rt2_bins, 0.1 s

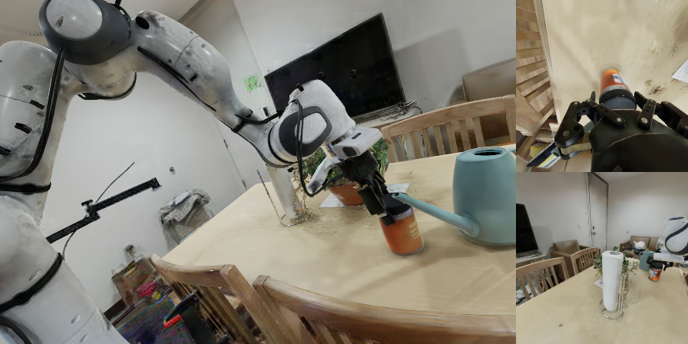R 626 -192 94, 11 -22 -97, 87 49 -1, 84. Camera 163 -541 429, 47 85 -22, 76 -52 -39

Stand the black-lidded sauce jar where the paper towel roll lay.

0 128 127 127 128 128 128 0
